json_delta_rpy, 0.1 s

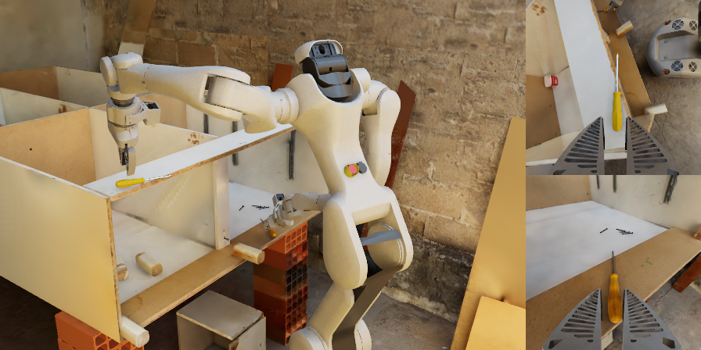R 546 -188 60, 76 -21 -62, -27 -96 0, 36. L 244 501 552, 44 -11 -89, -90 -4 -44, 37. Base. Camera -1197 946 1057, 80 -50 -34, -53 -85 0

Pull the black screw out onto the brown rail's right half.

{"right": {"position": {"x": -8.1, "y": 14.0, "z": 10.4}, "rotation": {"roll": -0.4, "pitch": 0.2, "yaw": 2.6}, "grip": 0.32}, "left": {"grip": 0.32}}
